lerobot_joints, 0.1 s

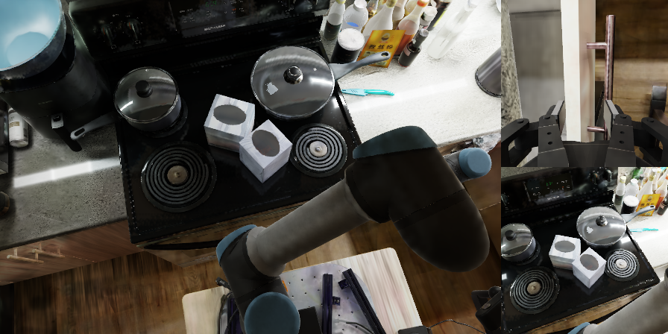R joints -269 -48 102 -146 -78 10, 194 -620 -59, 21 -3 -98, -96 16 -21, 40. Camera 63 24 1038, 32 -14 -94, -39 -92 0
{"j1.pos": -269.3, "j2.pos": -47.8, "j3.pos": 102.1, "j4.pos": -146.1, "j5.pos": -78.0, "j6.pos": 10.4, "grip.pos": 47}

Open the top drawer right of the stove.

{"j1.pos": -266.9, "j2.pos": -44.3, "j3.pos": 100.3, "j4.pos": -148.2, "j5.pos": -80.3, "j6.pos": 12.7, "grip.pos": 47}
